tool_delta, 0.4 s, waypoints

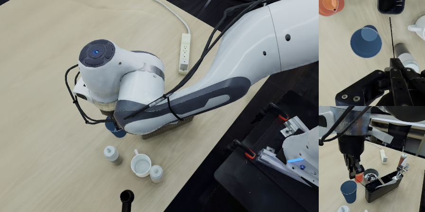R -147 647 268, -8 100 1, 42 5 -91, 3. Camera 894, 0 90 44, 100 1 0

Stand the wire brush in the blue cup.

R464458488497486499498
